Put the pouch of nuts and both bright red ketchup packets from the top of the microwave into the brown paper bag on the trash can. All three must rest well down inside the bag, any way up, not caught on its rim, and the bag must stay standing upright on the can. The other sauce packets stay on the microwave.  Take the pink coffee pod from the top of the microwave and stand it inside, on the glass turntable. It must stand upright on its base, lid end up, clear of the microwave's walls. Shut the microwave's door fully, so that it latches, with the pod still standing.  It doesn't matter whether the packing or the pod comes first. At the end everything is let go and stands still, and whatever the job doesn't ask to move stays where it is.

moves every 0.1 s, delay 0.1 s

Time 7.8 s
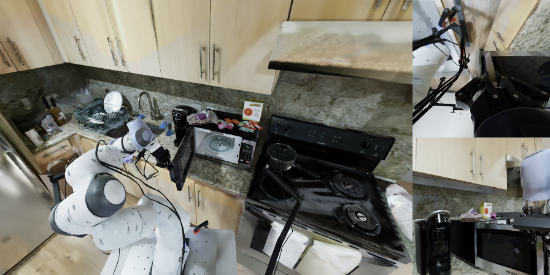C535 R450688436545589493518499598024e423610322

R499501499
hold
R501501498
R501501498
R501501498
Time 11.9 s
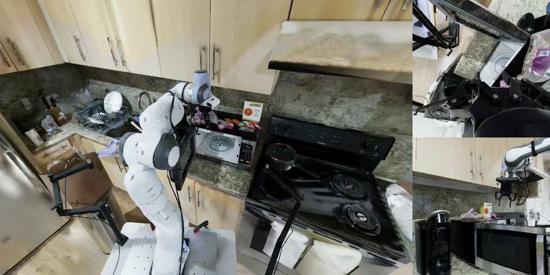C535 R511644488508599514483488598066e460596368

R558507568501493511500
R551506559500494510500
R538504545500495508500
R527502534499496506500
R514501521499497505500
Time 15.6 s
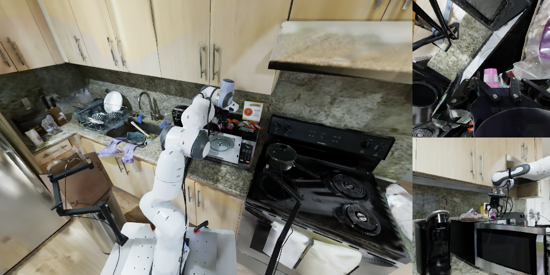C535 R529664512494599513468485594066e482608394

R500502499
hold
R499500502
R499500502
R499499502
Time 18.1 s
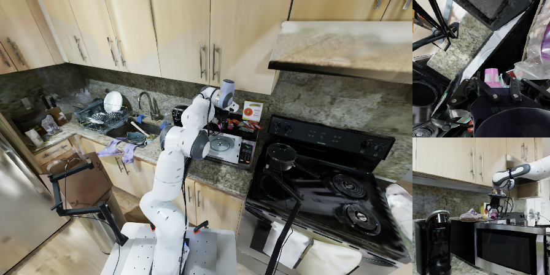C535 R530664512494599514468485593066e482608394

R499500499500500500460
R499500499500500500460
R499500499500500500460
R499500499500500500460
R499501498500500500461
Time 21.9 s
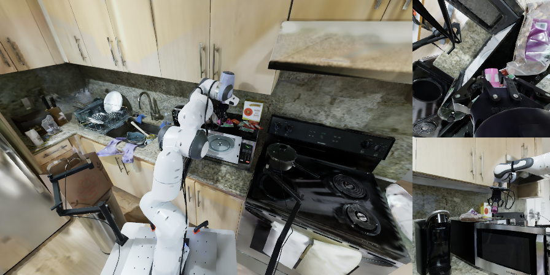C535 R528652508493599514468484593040e481606392

hold
R499501496500497499490
R498501494500493499490
R495502486501483496490
R492503478502474494490
R489504469503466492490
R488504463504461491490
R487505459505459490490
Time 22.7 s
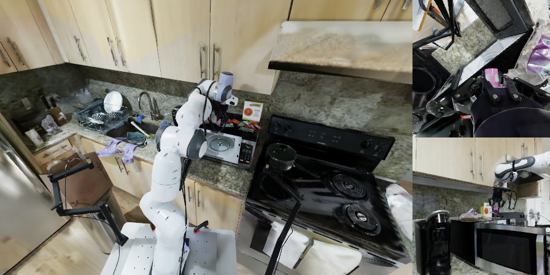C535 R525652503494599513436486576040e477603386

R487507458506458490490
R487510458506458490490
R487512457506458489490
R489516458508458489490
R490520458509458489490
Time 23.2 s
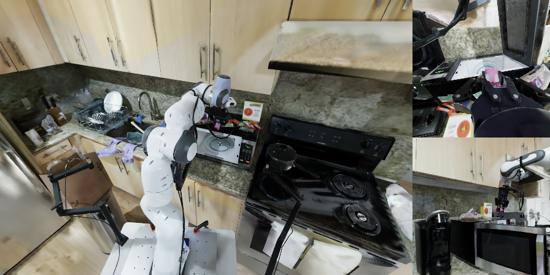C535 R521654491495598517405490531040e468597374

R495530459512459489490
R498538460515460490490
R507557466520465492490
R514573471525469494490
R518587479527475497490
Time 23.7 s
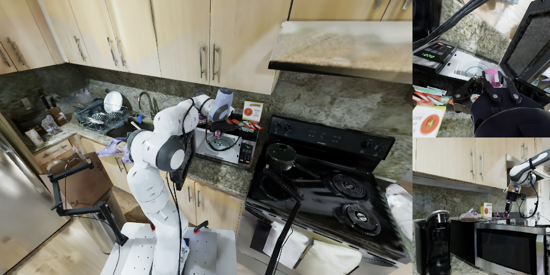C535 R523669483488592537402494483040e463595365

R518594485527480499490
R514594499526487499490
R511591513525492499490
R512577530524504498490
R514563541522513498490
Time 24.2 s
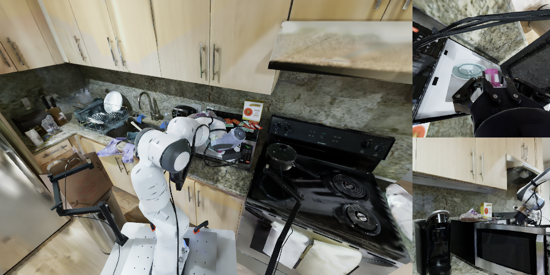C535 R526697487476573564405496470040e468596369

R513543530514512496490
R514532532512516496490
R517523537514520497490
R515518528510517497490
R515524532507518497490
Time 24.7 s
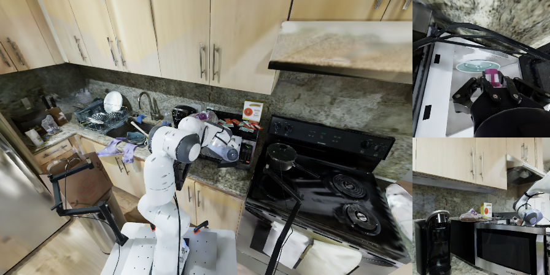C535 R529706503490554584401498490040e475601383

R517527540505520497490
R518528549503520497490
R516532553499518497490
R515533548495513497490
R515534543494510497490
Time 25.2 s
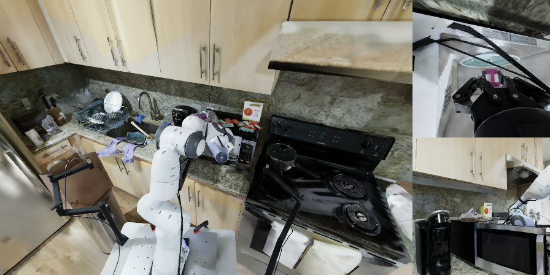C535 R532710523509544590401496512040e478608396

R514533529493506497490
R514533518493504497490
R513530504493503497490
R511527495493503497490
R509522490493503497490
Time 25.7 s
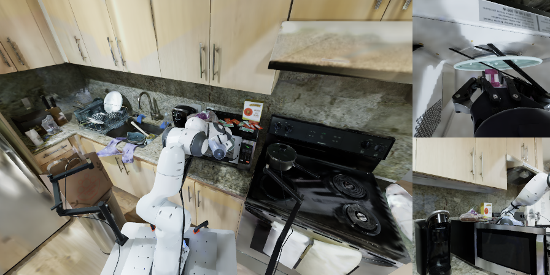C535 R535717535512544589401496515040e480616407

R506518488493502497490
R504515487493502497490
R503514486493502497490e495500502
R503514486493502497490
R503514486494502497490
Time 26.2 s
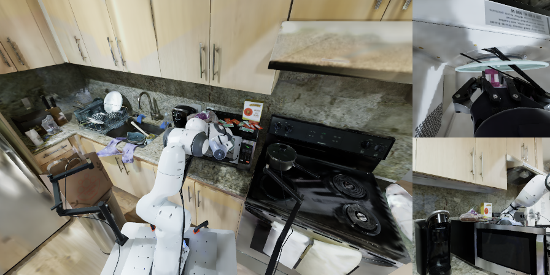C535 R536718535514545588401498516040e481617408

R501512487495502498490
R501509490496501499490
R501505492
R500502495
R500501496
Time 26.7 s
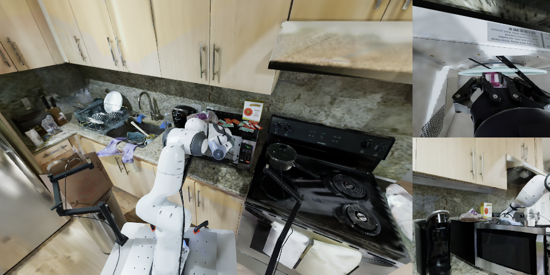C535 R536721533516548586402500518040e480618409

R500501496
R500501496
R499501496500499500529
R499501497500499500529
R498501497500499500529
R498498500501499500520
R498496502501499500510
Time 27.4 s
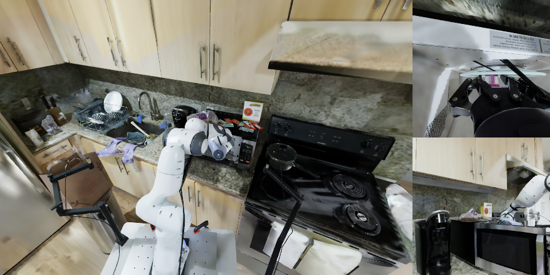C535 R537722531516549586402500518067e480618409

R498495503
R498495503
R498495503
R498496503
R498498502
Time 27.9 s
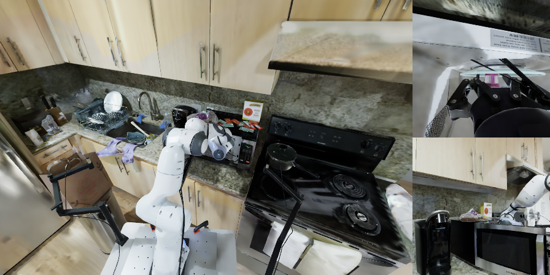C535 R537721532516549586402501518068e480617408

R498499502
hold
hold
R499500497
R499499493
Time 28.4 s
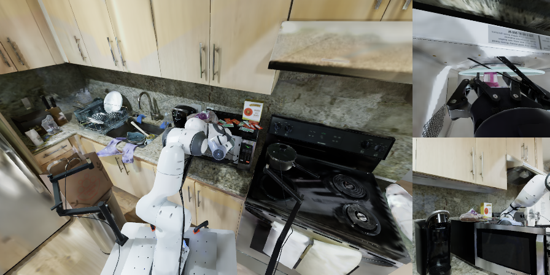C535 R536721532515548586401500517068e480617408

R498495483
R497490475
R496484463500499500500
R494480454500496500500
R492476444499490500500
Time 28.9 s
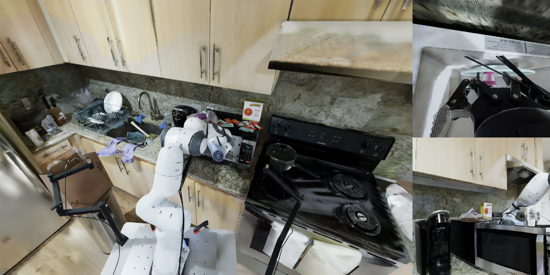C535 R534719523513550586401501514068e478611400

R490474437498485500500
R487472432492481500500
R484472430488478500500
R482471433483476500500
R483472436481476499500
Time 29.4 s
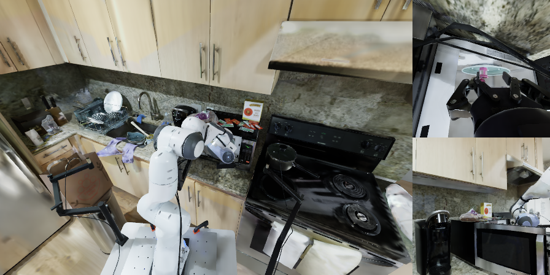C535 R531711500490562578401503484068e475601384

R486476444482479499500
R490479451484482499500
R494485464489488499500
R498490475492493500500
R501494487496497500500
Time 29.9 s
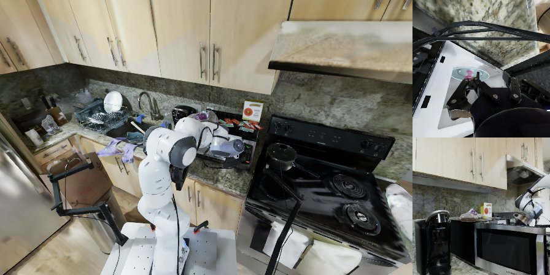C535 R526705485477575562407501463068e471597373

R503496494
R505497498
R506496500
R506496500
R507495501
